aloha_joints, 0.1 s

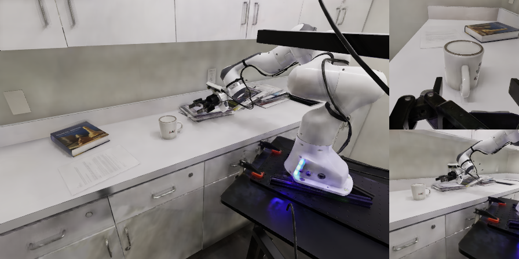R joints -74 68 50 -101 32 122 48, 620 -80 122, 34 92 -20, 94 -35 0, 87. Camera -49 747 555, 55 -69 -47, -78 -62 0
[-1.285, 1.186, 0.881, -1.763, 0.553, 2.136, 0.846, 1.00]

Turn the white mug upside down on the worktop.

[-1.280, 1.159, 0.872, -1.776, 0.552, 2.149, 0.852, 1.00]
